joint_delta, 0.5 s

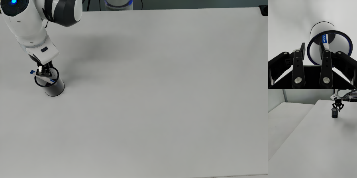R joints -20 22 3 -96 -5 120 -106, 632 -215 87, -1 -7 -100, 100 3 -1, 36. Camera 1066 116 852, -43 0 -90, -3 100 2

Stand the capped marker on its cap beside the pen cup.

R510503492583481423502520
